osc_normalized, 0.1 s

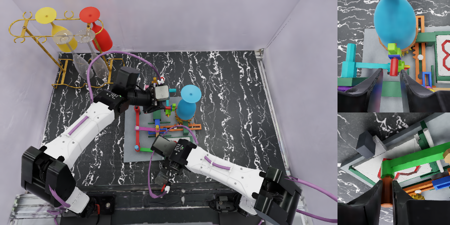R 194 -59 71, 4 4 -100, 49 87 5, 15. L 371 0 182, 11 -86 -49, -99 -7 -11, 26. Camera 73 -3 839, 37 -2 -93, -2 -100 1

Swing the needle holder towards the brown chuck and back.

[-0.002, 0.001, 0.001, -0.010, -0.009, -0.007, 1.00, 0.000, 0.000, 0.000, 0.000, 0.000, 0.000, 0.44]
